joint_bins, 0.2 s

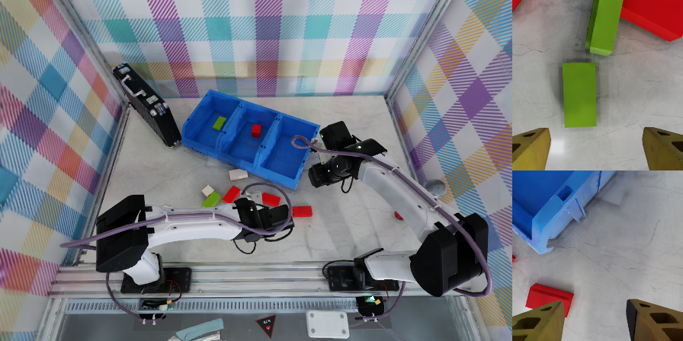R joints 22 78 62 -55 1 2, 276 -198 141, 31 10 -95, 34 -94 1, 44. L joints -74 97 65 -49 -20 -78, 146 9 72, 36 -3 -93, 8 -99 6, 63. Camera -109 -2 852, 50 1 -87, -1 -100 -1

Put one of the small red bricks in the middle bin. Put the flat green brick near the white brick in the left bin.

128 128 128 128 128 128 117 128 128 127 129 128 130 171
